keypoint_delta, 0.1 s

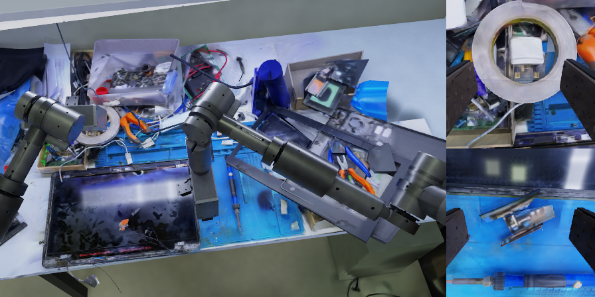R -43 883 379, 0 100 0, -18 0 98, 76. L -329 829 547, -2 89 46, 100 0 4, 65. Camera 912, 0 86 50, 100 0 0

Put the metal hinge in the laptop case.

R500504500500499504502500495 L498501500503502499494501498
